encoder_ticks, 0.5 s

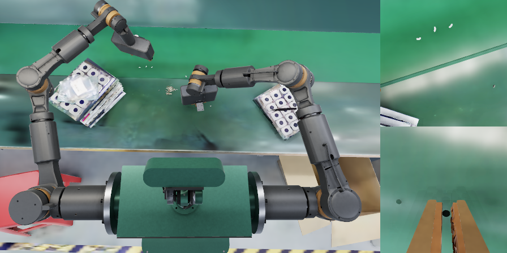R joints 6 103 138 69 115 -53 62, 433 -53 42, 0 0 -100, -17 98 0, 4. L joints -14 80 12 -54 79 -78 156, 601 188 156, 23 -8 -97, -34 -94 -1, 71. Camera -45 -5 1122, 33 -1 -94, 0 -100 1
2119,3224,3624,2835,3357,1440,2751,4,1888,2958,2189,1429,2945,1165,3827,71

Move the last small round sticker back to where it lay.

2072,3156,3614,2793,3334,1443,2665,0,1889,2959,2193,1431,2948,1166,3829,72
